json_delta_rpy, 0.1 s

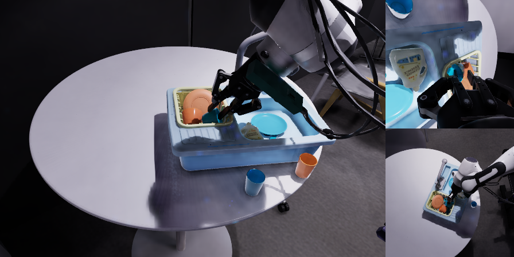R 693 94 119, 40 44 -81, 55 59 59, 30. Camera 328 465 502, 59 -48 -65, -61 -79 3

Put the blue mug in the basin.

{"arm": {"grip": 0.35}}
